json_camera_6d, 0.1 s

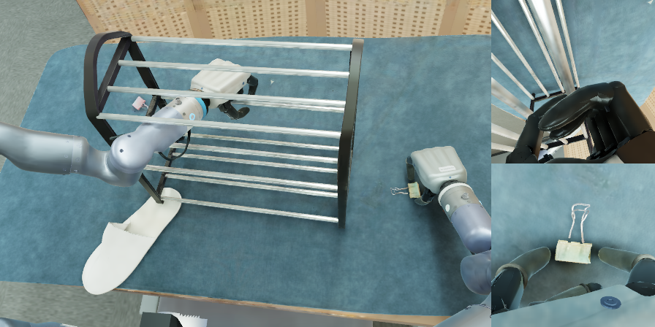R 364 54 931, -2 51 86, -8 -86 51, 47, tips 8 99 120, 0 140 140, -12 84 85, -29 82 72, -45 83 62. L 7 -117 895, 61 41 68, 33 -91 25, 8, tips -6 94 109, 10 109 140, 21 81 96, 34 87 76, 51 86 67. Camera 893, -17 -50 -85
{"right": {"position": [0.364, 0.054, 0.931], "rotation": [-0.996, 0.060, -0.065, -0.085, -0.857, 0.509], "gripper": 0.047, "thumb": [0.008, 0.099, 0.120], "index": [0.000, 0.140, 0.140], "middle": [-0.012, 0.084, 0.085], "ring": [-0.029, 0.082, 0.072], "little": [-0.045, 0.083, 0.062]}, "left": {"position": [0.007, -0.117, 0.895], "rotation": [-0.718, -0.075, 0.692, 0.335, -0.909, 0.248], "gripper": 0.008, "thumb": [-0.006, 0.094, 0.109], "index": [0.010, 0.109, 0.140], "middle": [0.021, 0.081, 0.096], "ring": [0.034, 0.087, 0.076], "little": [0.051, 0.086, 0.067]}}

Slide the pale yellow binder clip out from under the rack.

{"right": {"position": [0.363, 0.055, 0.931], "rotation": [-0.995, 0.067, -0.068, -0.092, -0.855, 0.510], "gripper": 0.054, "thumb": [0.008, 0.100, 0.120], "index": [0.000, 0.140, 0.140], "middle": [-0.012, 0.084, 0.085], "ring": [-0.029, 0.082, 0.072], "little": [-0.045, 0.083, 0.062]}, "left": {"position": [0.009, -0.112, 0.896], "rotation": [-0.717, -0.067, 0.694, 0.339, -0.903, 0.263], "gripper": 0.042, "thumb": [-0.005, 0.090, 0.120], "index": [0.009, 0.121, 0.145], "middle": [0.021, 0.081, 0.096], "ring": [0.034, 0.087, 0.076], "little": [0.051, 0.086, 0.067]}}
